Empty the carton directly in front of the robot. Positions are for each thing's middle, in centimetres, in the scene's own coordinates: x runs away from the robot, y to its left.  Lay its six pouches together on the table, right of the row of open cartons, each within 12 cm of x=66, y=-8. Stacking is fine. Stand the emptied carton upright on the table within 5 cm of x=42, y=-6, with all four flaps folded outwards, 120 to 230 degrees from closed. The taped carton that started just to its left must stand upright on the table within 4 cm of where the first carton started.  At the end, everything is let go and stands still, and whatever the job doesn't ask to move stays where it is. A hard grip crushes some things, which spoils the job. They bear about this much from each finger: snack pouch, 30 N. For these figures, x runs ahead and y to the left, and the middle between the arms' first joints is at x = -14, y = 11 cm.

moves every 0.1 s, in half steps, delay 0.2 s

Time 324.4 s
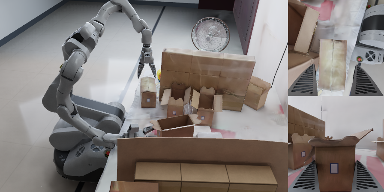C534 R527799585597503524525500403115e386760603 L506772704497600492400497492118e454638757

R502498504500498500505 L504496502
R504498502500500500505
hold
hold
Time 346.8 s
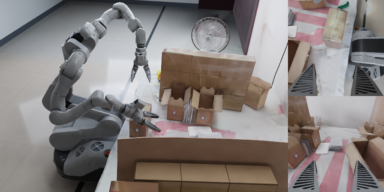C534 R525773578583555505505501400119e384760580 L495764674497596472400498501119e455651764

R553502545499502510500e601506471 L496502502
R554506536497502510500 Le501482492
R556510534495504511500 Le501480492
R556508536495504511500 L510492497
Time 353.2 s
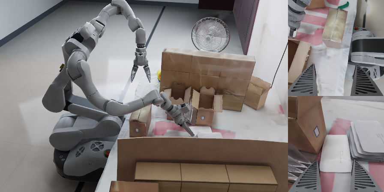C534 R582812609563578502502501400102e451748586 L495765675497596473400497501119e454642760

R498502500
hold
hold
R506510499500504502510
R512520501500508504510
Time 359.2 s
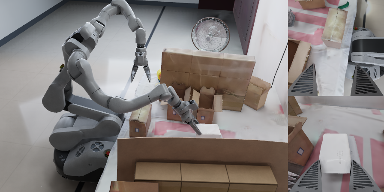C534 R589793587559580501500502400093e462736575 L495765675497596473400497501119e454642760

R517500470
R514506478
R512506481
R512504485e500492482
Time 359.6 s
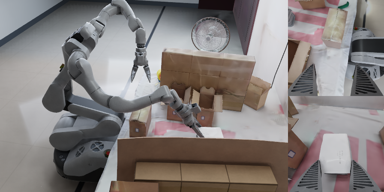C534 R591794581560580501499502400093e464734572 L495765675497596473400497501119e454642760

R511502487e500492484
R512498485
R508502495
R506506495
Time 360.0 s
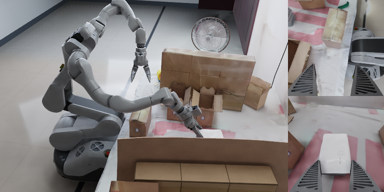C534 R592796579560580501499501400093e464733570 L495765675497596473400497501119e454642760

R506504497
R504504496
R504502498
R504502498500500498515
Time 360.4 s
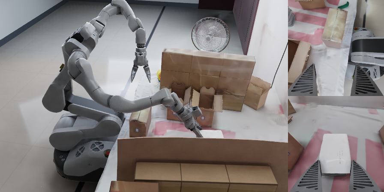C534 R593797578560580501499501400093e463733570 L495765675497596473400497501119e454642760

R504502498500500498515
R502500498500500498509
hold
R504498500
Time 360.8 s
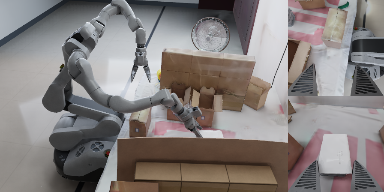C534 R593798578560580501499502400106e463733569 L495765675497596473400497501119e454642760

hold
hold
hold
hold
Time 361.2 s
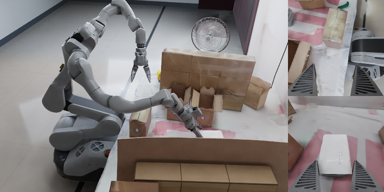C534 R593798578561579501499502400107e463733569 L495765675497596473400497501119e454642760

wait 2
R488462501
R476424505
R456414507498498500513
R445422508498498498513
R434450507499496494507
R426476508499496492500e432538451
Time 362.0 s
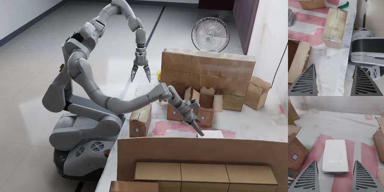C534 R588782578562578500498502400115e461734567 L495765675497596473400497501119e454642760

R420488503497498492500e423534442
R455490489497500494500
R455490495499498494500
R440480500501498490500
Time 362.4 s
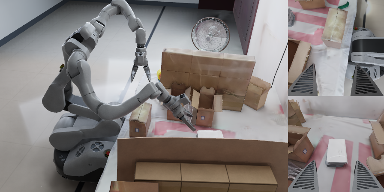C534 R575775580567575501500501400119e450740559 L495765675497596473400497501119e454642760

R426482502499498490500e416514445
R450498501e443498452
R453494489497500494500
R439484491499500490500
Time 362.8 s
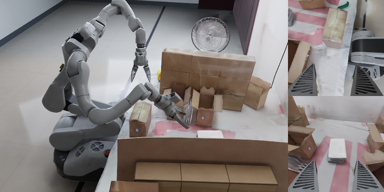C534 R564771580571570502502501400119e438743552 L495765675497596473400497501119e454642760

R423488496501498488500
R448502502501498494500
R445510494500498496500
R438494483499498490500e404488468
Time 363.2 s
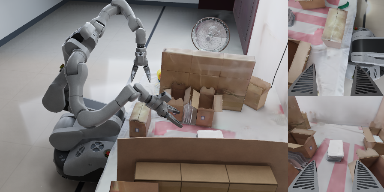C534 R554767578576564502502501400119e423744545 L495765675497596473400497501119e454642760

R422504484499496490500
R445514494
R445524492500498498500
R441504474501498490500
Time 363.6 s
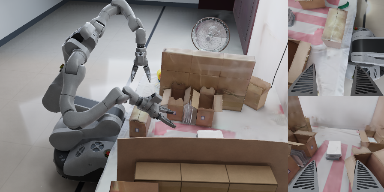C534 R543765575581558503503501400119e405742540 L495765675497596473400497501119e454642760

R423518476501496492500
R441528490
R444526488504500498500
R443508472501500490500
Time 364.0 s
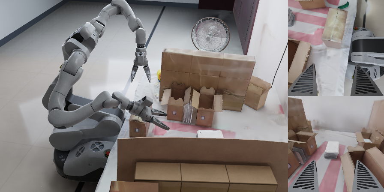C534 R531766570585553504505500400119e383739541 L495765675497596473400497501119e454642760

R427520472503498492500
R448520483
R448518479504500498500
R444504470501498490500
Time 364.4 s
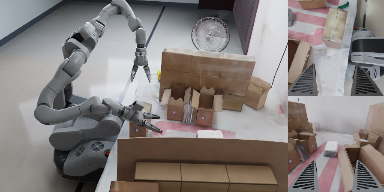C534 R522766565588547505506500400119e366735546 L495765675497596473400497501119e454642760

R430512465501500490500
R451514473
R454516469501502494500
R449512459501498490500
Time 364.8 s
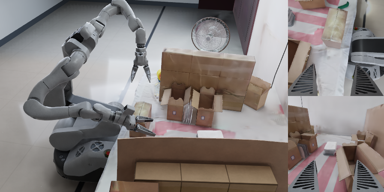C534 R511768559591541506507500400119e350728554 L495765675497596473400497501119e454642760

R436520451503500490500
R460514466501502494500e470492539
R470526465501502494500e488508534
R471534457501500490500
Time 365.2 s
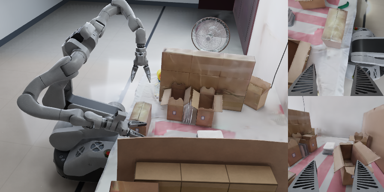C534 R503770553594534508509500400119e343725561 L495765675497596473400497501119e454642760

R468540443501500488500
R482522462501500492500
R490528463501500492500
R490540459501500490500
